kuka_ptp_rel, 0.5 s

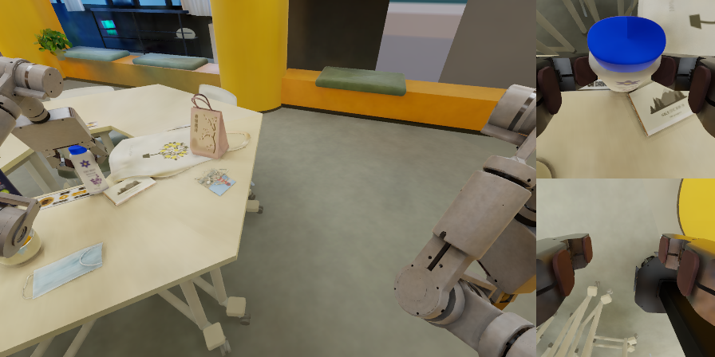R joints 154 -108 -63 -99 120 -142 -144, 360 -441 63, 1 0 -100, -100 -1 -1, 101. L joints -157 -73 113 -50 -15 86 -30, 831 678 132, 45 21 -87, 42 -91 -1, 53. Torso joints 193. Base. Camera 60 0 677, 78 1 -63, 0 -100 -1

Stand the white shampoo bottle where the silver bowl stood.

L: PTP_REL {A1 -3.06, A2 -0.20, A3 0.51, A4 2.98, A5 -0.52, A6 0.28, A7 0.83}
L: GRIP(52.1)
